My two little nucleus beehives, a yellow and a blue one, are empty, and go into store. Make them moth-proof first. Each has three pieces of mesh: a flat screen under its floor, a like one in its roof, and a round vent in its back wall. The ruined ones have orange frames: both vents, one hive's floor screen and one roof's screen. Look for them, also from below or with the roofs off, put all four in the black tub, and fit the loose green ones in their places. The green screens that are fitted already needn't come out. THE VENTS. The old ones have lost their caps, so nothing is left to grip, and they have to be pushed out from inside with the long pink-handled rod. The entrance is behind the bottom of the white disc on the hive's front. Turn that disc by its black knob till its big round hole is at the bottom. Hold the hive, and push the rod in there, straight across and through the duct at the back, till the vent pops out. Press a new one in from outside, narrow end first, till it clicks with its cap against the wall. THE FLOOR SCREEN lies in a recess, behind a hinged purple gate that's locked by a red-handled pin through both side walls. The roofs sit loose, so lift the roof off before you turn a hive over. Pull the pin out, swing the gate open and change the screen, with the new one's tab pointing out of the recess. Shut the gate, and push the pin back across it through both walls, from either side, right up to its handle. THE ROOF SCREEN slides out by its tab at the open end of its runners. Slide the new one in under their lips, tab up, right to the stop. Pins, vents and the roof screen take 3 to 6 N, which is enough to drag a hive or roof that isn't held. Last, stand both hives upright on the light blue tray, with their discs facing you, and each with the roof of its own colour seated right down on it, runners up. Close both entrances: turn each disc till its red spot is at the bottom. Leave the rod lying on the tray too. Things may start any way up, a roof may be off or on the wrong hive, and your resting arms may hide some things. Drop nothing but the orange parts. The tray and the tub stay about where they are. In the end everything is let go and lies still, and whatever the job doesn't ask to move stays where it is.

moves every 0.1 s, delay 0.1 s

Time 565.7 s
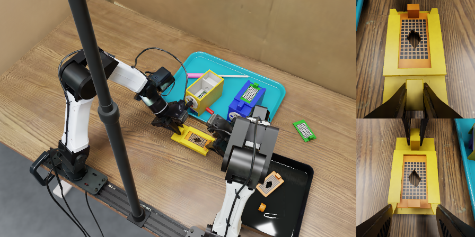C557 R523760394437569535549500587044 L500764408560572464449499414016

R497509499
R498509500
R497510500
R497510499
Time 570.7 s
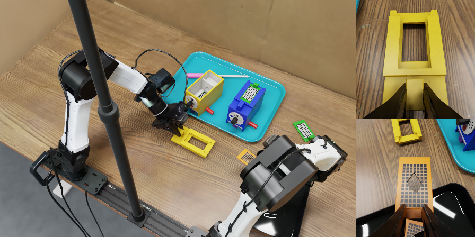C557 R564744364447571547571507570016 L500764406560570462448498415016

R541506490509512496490 L501500504
R539513489508512496490 L501500503
R527507493507508497490 L501500502
R526509495507507498490
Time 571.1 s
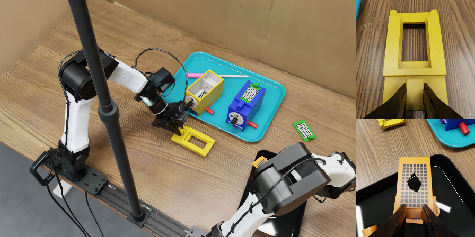C557 R573750359453571553578506562016 L501764407560571463448498414016

R532513497508508496490
R530510497508508496490
R522504498507507498490
R516501499506506499490
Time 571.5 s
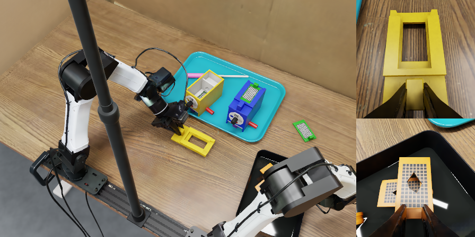C557 R578756357457571556581503559015 L501764407560571463448499414016

R514498501506505500490
R511497501505504500490
R511496501504503498531
R511496501504503498531
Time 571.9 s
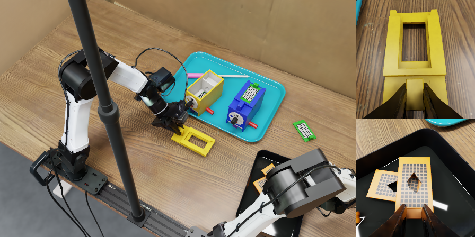C557 R579757356457569558582503557019 L501764407560571463448499414016

R511496501504503498522
R511494503505503498500
R510493503505503498500
R508493505505502498500
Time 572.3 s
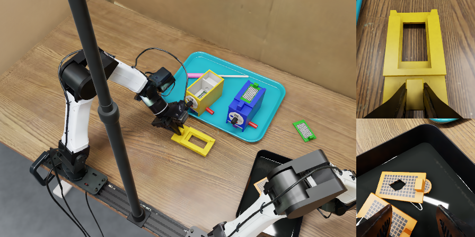C557 R580757355458569558583504556045 L501764407560571463448499414016

R507494505504501498500
R505495504503500499500
R507483510503500498500
R509471517503500498500
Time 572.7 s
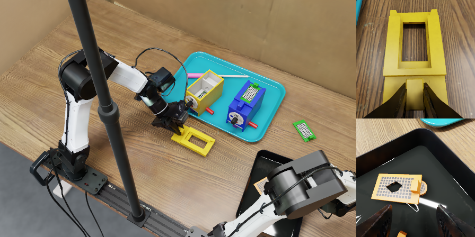C557 R582756357459568561583500555045 L501764407560571463448499414016

R511467521502501500500
R513468523501503501500
R518471528500504501500
R520474530499505502500
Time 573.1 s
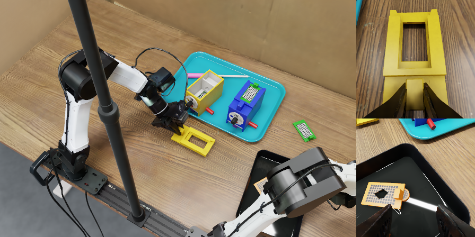C557 R587748362461567564584498554045 L501764407560571463448499414016

R518480529499504503500
R519489529499505504500
R522494530499505503500
R525494533499505502500
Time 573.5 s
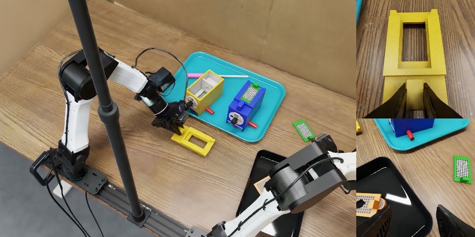C557 R596741371465566566586495550045 L501764407560571463448499414016

R517495526499504502500
R518498527499505503500
R521500530499505503500
R524502534499505503500
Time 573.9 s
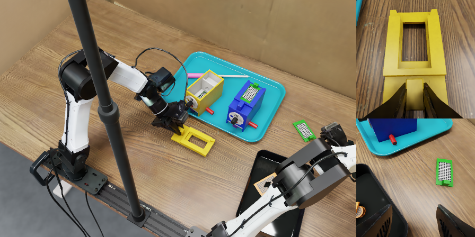C557 R604740379468566568588495546045 L501764407560571463448499414016

R523508534497506503505
R524512533496506502505
R520514528495506502500
R515519526495505502500
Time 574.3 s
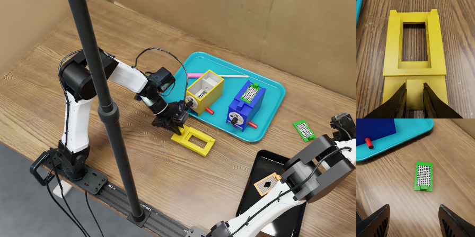C557 R615743390472566570591495542050 L501764407560571463448499414016

R510521524495504501500
R506520521495503501500
R500520514494503502500
R498519508495502502500
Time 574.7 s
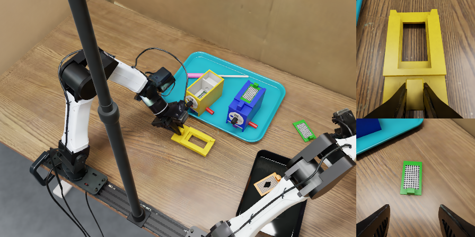C557 R618748395473567569592497539050 L501764407559571463448499414016

R497517504495502502500
R494518502495501502500
R493519502495501503500
R490521501494500503500
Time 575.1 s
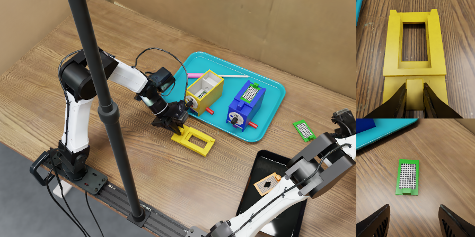C557 R619750396475567569593496538050 L501764407559571463448499414016

R489523500494500504500
R489523501494500504500
R491523501495500503500
R491520501495500503500
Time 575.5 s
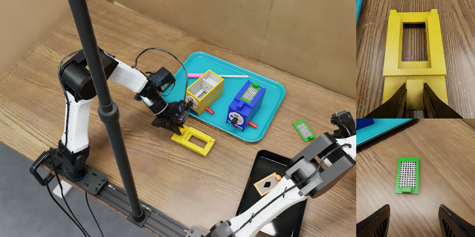C557 R619752396475568569593496538050 L501764407559571463448499414016

R490517501495500503500
R490515501495500503500
R490515501496500503500
R490515501496500503500
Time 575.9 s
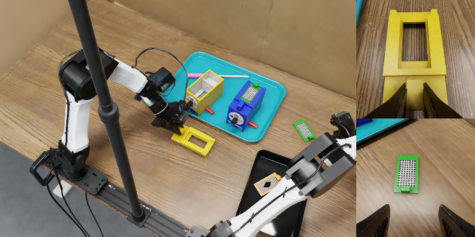C557 R619753396475568569593496538050 L501764407559571463448499414016

R489514500495500503500
R492511501496500503500
R495507500497500502500
R498504499
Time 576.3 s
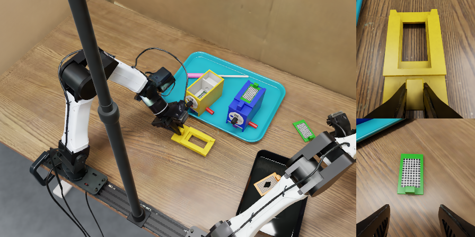C557 R617756397473570567593499538050 L501764407559571463448499414016

R499501499
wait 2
R499499501501500499500
R499498503
R495504505
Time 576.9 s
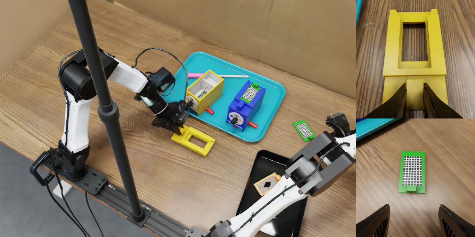C557 R616758396473570566593501537050 L501764407559571463448499414016

R495506509
R492511510501501499494
R493511510500501500494
R494509508
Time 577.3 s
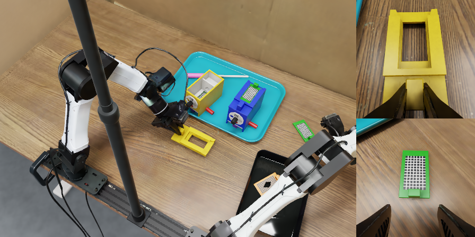C557 R613763399472570566593501538045 L501764407559571463448499414016

R498506508
R498508507
R498509507
R498508505
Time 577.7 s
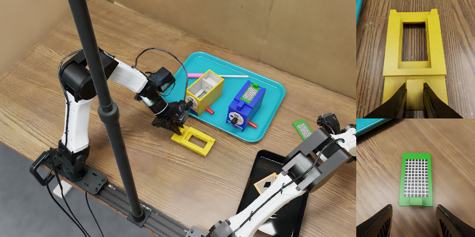C557 R613764402473570566593501537045 L501764407559571463448499414016

R498508504
R499507505
R499507505
R498507505
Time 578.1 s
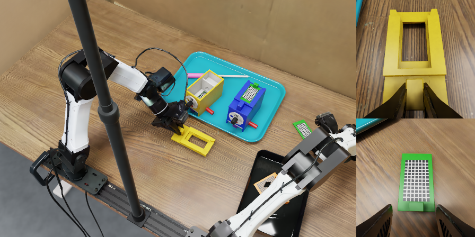C557 R612766403473570566593501537045 L501764407559571463448499414016

R498506504
R499505503
R500504502
R501503501
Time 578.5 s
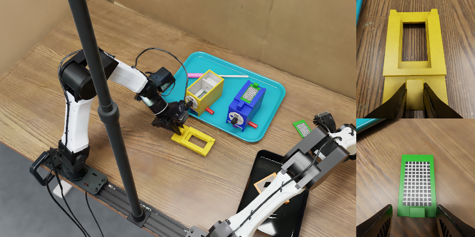C557 R611767404473570566593501537045 L501764407559571463448499414016

R501502501
R501502501
hold
hold
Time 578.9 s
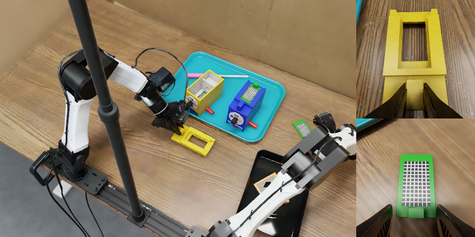C557 R612767404473570566593501537045 L501764407559572463448499414016

R500501500500501500460
R500500500500501500460
R499499500500500500481
R499499500500500500486
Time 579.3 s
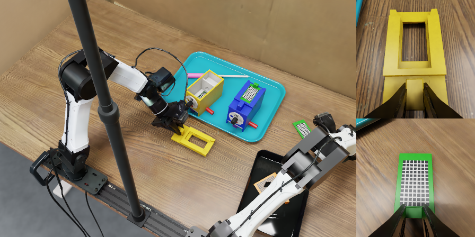C557 R612768404474570566593501536016 L501764407559572463448499414016

R499499500500500500486
R499499500500500500486
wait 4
R502487501501500498490
R504475503502500497490
R504469502502500497490
R504462503502500496490
R499456499502498495490
R493451495503495494490
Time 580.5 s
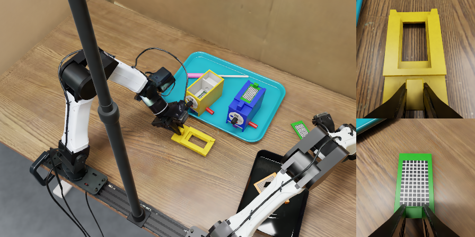C557 R609767403471571564593505536016 L501764407559572463448499414016

R484446490504493493490
R477446485505491493490
R472452484505490493490
R471458484505489493490
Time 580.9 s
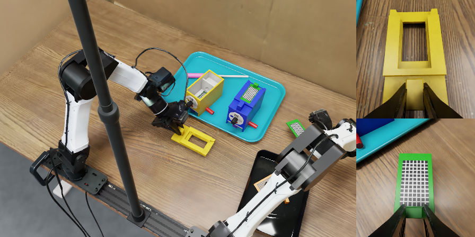C557 R601755397468573561591505542016 L501764407559572463448499414016

R471464486505489493490
R470468486505488493490
R468470486505488494490
R469471486504488494490
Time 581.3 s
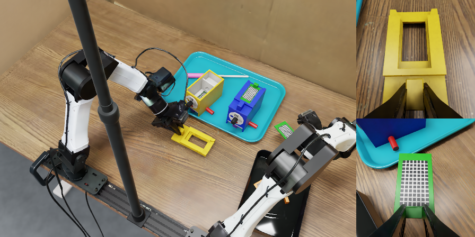C557 R590750391463573558586504550016 L501764407559572463448499414016

R468474486505487494490
R467477486505486494490
R468480486505486494490
R467484487505485494490
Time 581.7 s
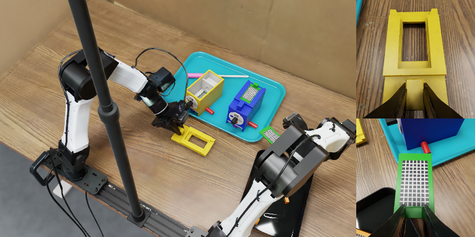C557 R576747385456573551578504562016 L501764407559572463448499414016

R466487487505484494490
R468489488505485495490
R469496491506483494490
R469503493507481493490
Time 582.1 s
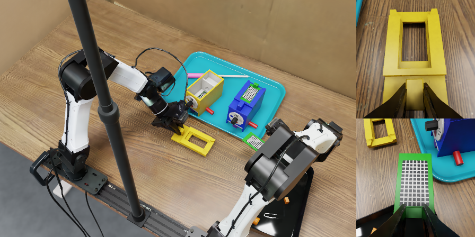C557 R564747380449574544568503573016 L501764407559572463448499414016

R477503497507484494490
R482507500506487495490
R487508504506489496490
R486510504504490498490
